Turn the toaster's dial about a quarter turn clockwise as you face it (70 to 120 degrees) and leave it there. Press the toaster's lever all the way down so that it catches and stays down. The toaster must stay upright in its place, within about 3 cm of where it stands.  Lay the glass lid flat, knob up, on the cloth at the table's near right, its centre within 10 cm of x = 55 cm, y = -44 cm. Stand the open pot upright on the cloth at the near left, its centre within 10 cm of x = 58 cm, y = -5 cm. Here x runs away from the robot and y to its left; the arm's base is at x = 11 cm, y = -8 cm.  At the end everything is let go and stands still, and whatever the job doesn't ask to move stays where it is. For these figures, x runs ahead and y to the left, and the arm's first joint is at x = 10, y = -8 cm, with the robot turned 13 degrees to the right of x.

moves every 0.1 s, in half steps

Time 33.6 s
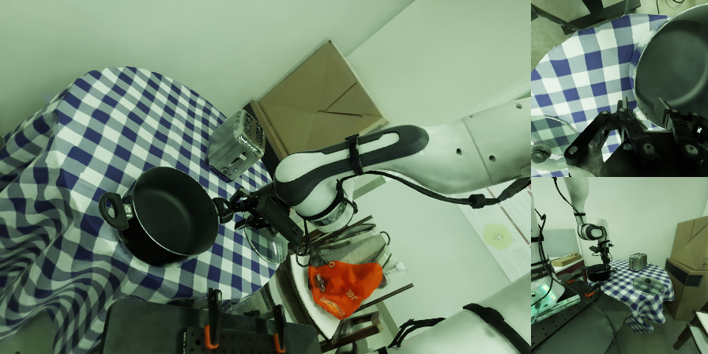C527 R594618369493600504401492512045e612461308

R504468589510496485500
R505500599510496485500
R504518578504498487500
R505528585504498487500
R504532595506496486500
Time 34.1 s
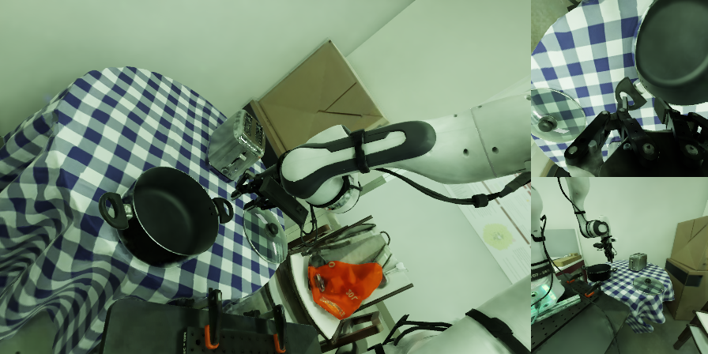C527 R595613382500599510400499510045e610461306

R505532610507496482500
R504532589506496486500
R504534592506496483500
R505534599506496483500
R508532610509496480500
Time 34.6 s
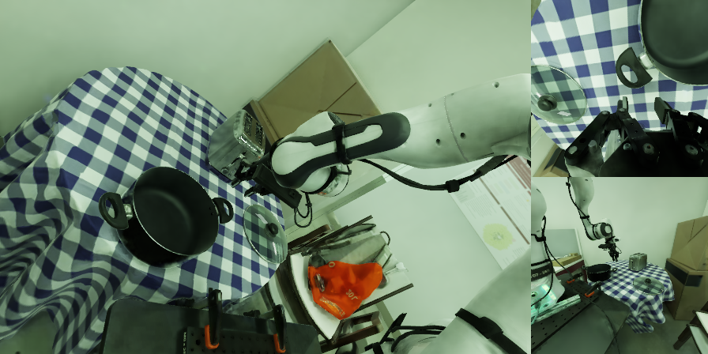C527 R595614397508599516401506509045e603466313

R505530591507496484500
R505534593507496484500
R505534596506494483500
R506534609509494480500
R505532591506494483500
